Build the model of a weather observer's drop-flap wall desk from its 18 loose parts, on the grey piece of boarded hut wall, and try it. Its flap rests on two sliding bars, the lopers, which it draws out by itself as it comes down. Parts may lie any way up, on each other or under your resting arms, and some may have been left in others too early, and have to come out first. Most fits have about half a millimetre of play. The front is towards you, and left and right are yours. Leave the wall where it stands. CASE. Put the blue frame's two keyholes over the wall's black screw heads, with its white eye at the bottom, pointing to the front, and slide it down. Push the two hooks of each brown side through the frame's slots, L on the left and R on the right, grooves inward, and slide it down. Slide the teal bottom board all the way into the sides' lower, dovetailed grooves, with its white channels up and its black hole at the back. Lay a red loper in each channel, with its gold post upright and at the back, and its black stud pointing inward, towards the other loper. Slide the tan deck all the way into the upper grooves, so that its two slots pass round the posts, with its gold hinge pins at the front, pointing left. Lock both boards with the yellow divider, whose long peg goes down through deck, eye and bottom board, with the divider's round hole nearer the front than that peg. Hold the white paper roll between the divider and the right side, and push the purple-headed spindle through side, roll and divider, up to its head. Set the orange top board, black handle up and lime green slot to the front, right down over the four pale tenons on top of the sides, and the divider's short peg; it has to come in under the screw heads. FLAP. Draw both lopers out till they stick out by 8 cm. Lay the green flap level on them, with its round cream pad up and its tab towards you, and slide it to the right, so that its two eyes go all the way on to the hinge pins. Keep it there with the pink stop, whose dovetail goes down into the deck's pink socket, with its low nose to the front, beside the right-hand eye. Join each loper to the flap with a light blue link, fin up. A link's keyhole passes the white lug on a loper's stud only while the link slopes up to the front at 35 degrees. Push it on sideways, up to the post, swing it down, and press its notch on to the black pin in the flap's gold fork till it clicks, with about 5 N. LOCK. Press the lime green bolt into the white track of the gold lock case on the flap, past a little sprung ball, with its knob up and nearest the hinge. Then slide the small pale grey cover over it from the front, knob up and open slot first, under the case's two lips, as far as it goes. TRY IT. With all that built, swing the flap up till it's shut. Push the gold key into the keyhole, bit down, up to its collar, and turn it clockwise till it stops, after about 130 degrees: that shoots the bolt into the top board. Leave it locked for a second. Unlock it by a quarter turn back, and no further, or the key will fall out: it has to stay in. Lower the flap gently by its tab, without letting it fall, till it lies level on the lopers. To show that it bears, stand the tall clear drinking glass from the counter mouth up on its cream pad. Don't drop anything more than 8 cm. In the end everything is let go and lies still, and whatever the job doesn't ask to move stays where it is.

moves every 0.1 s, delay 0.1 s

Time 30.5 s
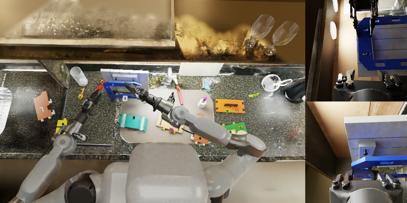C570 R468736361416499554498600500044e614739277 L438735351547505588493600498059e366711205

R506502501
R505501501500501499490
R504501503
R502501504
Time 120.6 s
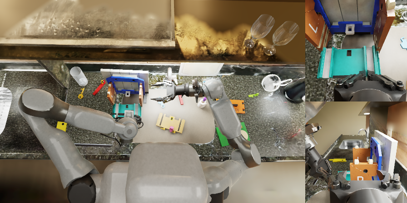C570 R499747354403525502502500600076e610748270 L478781333503587548600499496007e396672312

L498500506
L498500507e495503497
L498500508
L498501507
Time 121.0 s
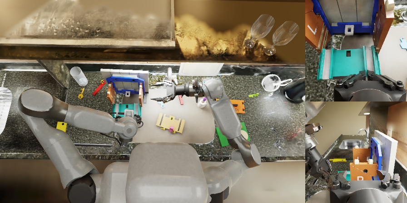C570 R499747354403525502502500600076e610748270 L478781333503588548600499494007e395672311

L500500500500500500494
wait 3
L499501499
L498501498
L497501498501499500494
L497502497
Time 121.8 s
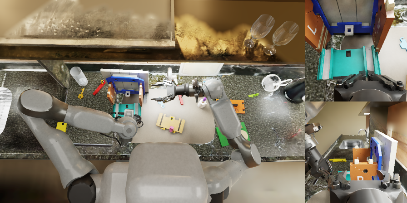C570 R499747354403525502502500600076e610748270 L478780333504587548600499495007e395673311

L496502498
L495502498
L495502498
L494503498
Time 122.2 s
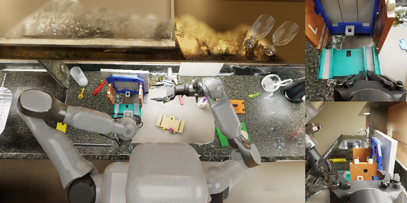C570 R499747354403525502502500600076e610748270 L478780333504587549600498495007e394673311

L494503499
L495502499
L495502500
L495502501
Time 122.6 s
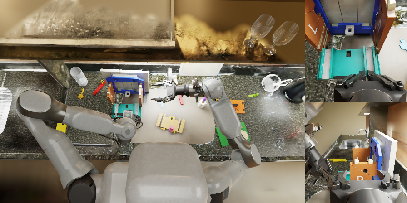C570 R499747354403525502502500600076e610748270 L478780333504587549600498495007e394673310

L496502502
L497502504
L497502503
L496501503
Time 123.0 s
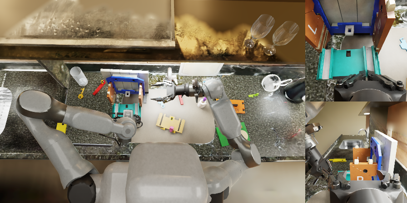C570 R499747354403525502502500600076e610748270 L478780333504587549600498494007e394673311

L496501503
L496501503
L496501503
L496501503
L496501503
L496501503
L496501502501498502494
L497500501501496502494
L498501500501495502494
L500501499501495501494
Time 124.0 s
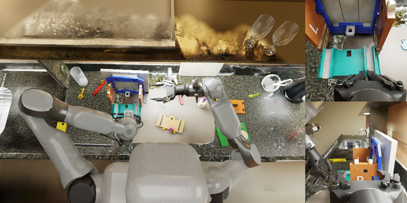C570 R499747354403525502502500600076e610748270 L477780333502587550600500497007e396673312

L499502498501497500495
L499502497501499500495
L498503497e505495502
L497503497501501501495e505493501
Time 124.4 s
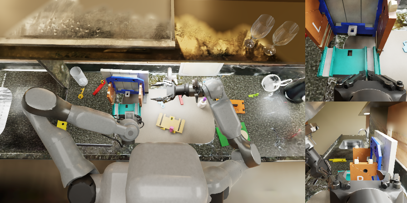C570 R499747354403525502502500600076e610748270 L478780333500586551600499501007e398673313

L496502497
L495502497
L496502498
L496502498
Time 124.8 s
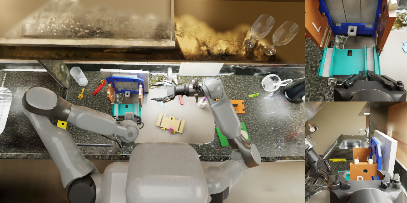C570 R499747354403525502502500600076e610748270 L477780333500585552600499500007e399672313

L496502498
L497502498
L497502498
L497502498
L497502498
L497501499
L498501499
L498501500
L498501500
L499501500
L500500501501500501495
L501500500
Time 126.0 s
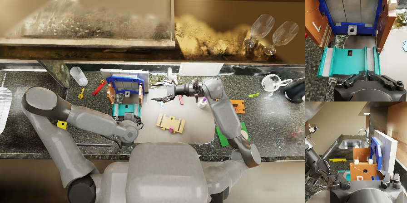C570 R499747354403525502502500600076e610748270 L477781333500585552600500500007e399672313

L502501499501498500495
L502501497e510497505
L502501495e510496504
L501501496501500500495
